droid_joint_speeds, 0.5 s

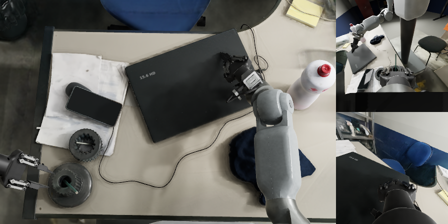R joints 132 -78 -152 70 -24 -11 -37, 660 -163 34, 73 38 -57, 62 -72 31, 0. L joints 112 -9 -57 -106 -18 -26 70, 238 307 186, -14 -64 -75, -92 36 -13, 37. Camera 105 -4 1311, 27 1 -96, 2 -100 0

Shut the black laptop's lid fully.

[0.01, -0.01, 0.00, -0.06, 0.00, 0.05, 0.02, 1.00, 0.00, 0.00, 0.00, 0.00, 0.00, 0.00, 0.00, 0.60]
